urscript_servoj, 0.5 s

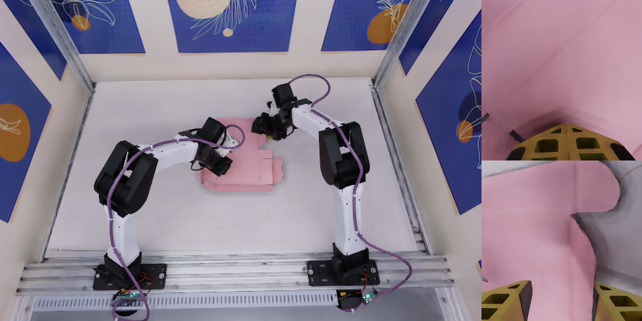R joints 18 128 96 -34 -21 29, 477 -90 36, 26 47 -85, -5 -87 -50, 43. L joints -33 114 73 -28 13 8, 348 40 15, 17 -36 -92, -68 -72 15, 0. Camera -179 -11 955, 51 -1 -86, -2 -100 0
servoj([0.3058, 2.2269, 1.6761, -0.5937, -0.3744, 0.5143]) # right
rq_move(139) # right
servoj([-0.5689, 1.9865, 1.2692, -0.4860, 0.2184, 0.1325]) # left
rq_move(255) # left

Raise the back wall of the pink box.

servoj([0.3060, 2.2315, 1.6860, -0.5977, -0.3679, 0.5122]) # right
rq_move(140) # right
servoj([-0.5694, 1.9965, 1.2540, -0.4850, 0.2129, 0.1341]) # left
